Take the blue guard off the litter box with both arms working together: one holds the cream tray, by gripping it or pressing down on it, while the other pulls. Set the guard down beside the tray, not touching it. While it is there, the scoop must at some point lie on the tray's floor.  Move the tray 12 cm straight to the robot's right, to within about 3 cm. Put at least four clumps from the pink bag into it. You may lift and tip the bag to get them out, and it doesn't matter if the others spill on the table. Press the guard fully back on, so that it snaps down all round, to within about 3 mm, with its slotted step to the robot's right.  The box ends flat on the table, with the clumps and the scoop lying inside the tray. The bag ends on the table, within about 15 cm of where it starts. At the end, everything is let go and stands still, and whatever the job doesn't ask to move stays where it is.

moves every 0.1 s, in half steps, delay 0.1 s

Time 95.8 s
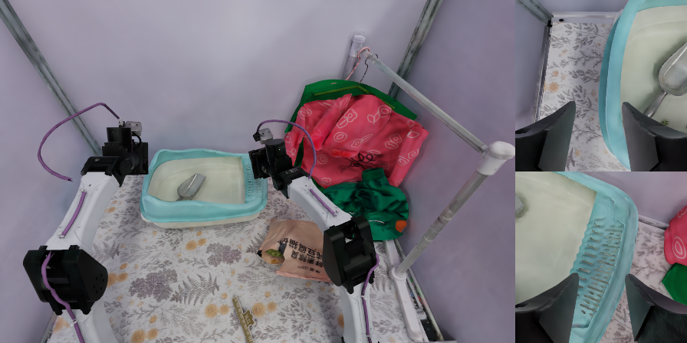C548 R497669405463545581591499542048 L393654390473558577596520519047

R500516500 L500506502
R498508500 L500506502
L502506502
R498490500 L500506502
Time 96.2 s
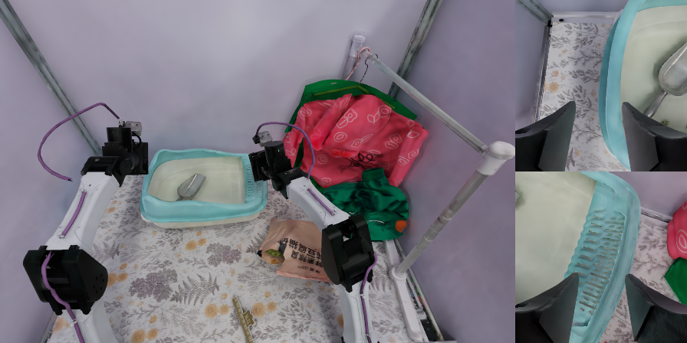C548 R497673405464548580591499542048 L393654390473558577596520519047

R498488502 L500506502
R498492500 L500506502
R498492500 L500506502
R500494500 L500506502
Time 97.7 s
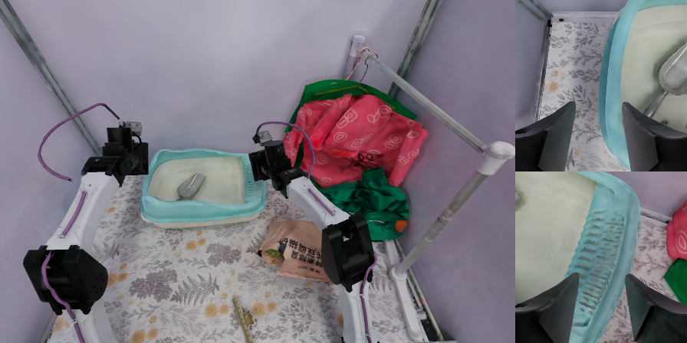C548 R497672405464548580591499542048 L393654390473558576596520519047

done
